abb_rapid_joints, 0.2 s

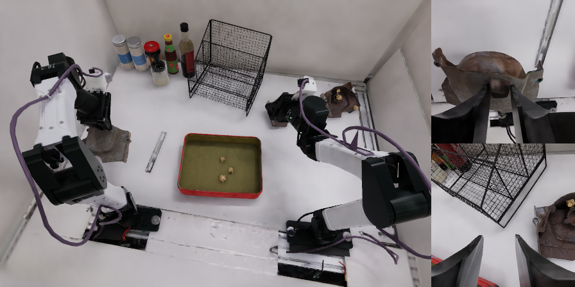R joints 17 81 35 35 -7 19, 387 -144 162, 88 41 -24, 32 -89 -34, 40. L joints 26 80 77 -71 14 25, 242 395 178, 33 -11 -94, -3 -99 11, 24. Camera -171 22 826, 50 3 -86, 8 -100 2
T_ROB_R: MoveAbsJ [17.3,81.0,35.1,34.8,-7.2,19.2], vmax, fine, tool0;
T_ROB_R: g_MoveTo 40.3;
T_ROB_L: MoveAbsJ [26.2,80.1,77.0,-71.2,14.1,25.1], vmax, fine, tool0;
T_ROB_L: g_MoveTo 24.1;

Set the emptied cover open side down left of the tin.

T_ROB_R: MoveAbsJ [17.5,86.9,38.5,31.9,-0.9,10.2], vmax, fine, tool0;
T_ROB_R: g_MoveTo 40.2;
T_ROB_L: MoveAbsJ [27.7,86.3,77.1,-72.6,6.4,32.6], vmax, fine, tool0;
T_ROB_L: g_MoveTo 0.0;
